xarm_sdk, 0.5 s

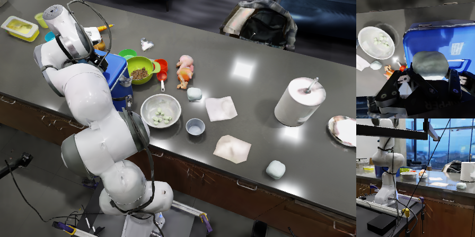R 463 378 340, 25 -3 -97, 13 99 1, 70. Camera -138 -203 1141, 49 16 -86, 32 -95 0
arm.set_servo_cartesian([463.5, 378.2, 339.8, 179.6, 14.5, 172.4])
arm.set_gripper_position(680)

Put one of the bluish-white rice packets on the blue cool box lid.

arm.set_servo_cartesian([463.6, 477.9, 334.5, 179.9, 16.1, 177.3])
arm.set_gripper_position(296)
